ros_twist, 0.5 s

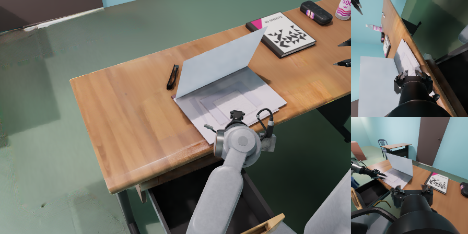R 303 -456 195, 76 29 -58, 37 -93 3, 88. L 430 -155 32, 46 -62 -63, -38 50 -78, 30. Camera 104 418 846, 44 -43 -79, -69 -72 0

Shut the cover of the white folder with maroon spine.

right_twist: {linear: {x: 0.000, y: 0.000, z: 0.000}, angular: {x: 0.00, y: 0.00, z: 0.00}}
right_gripper: {position: 0.088}
left_twist: {linear: {x: -0.018, y: 0.026, z: 0.008}, angular: {x: 0.28, y: 0.20, z: 0.00}}
left_gripper: {position: 0.030}
